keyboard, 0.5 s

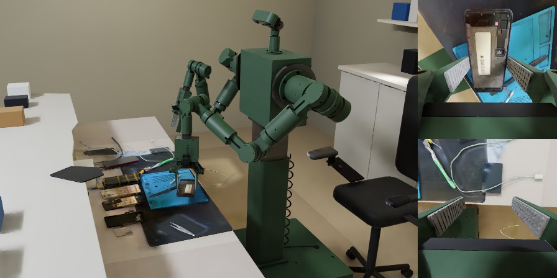R -174 747 2190, -27 96 -10, -33 1 94, 85. L -90 808 1642, -1 100 0, -100 -1 7, 70. Camera 860, 0 34 94, 100 0 0

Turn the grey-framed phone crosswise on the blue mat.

L> d21 f7 w27 q15 l1 x10
